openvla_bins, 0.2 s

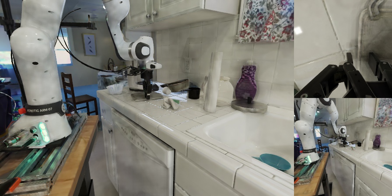R 1 -9 987, 2 97 26, -26 -24 93, 33. Camera 284, -3 -96 -27

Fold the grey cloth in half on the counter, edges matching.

128 132 129 128 128 128 98
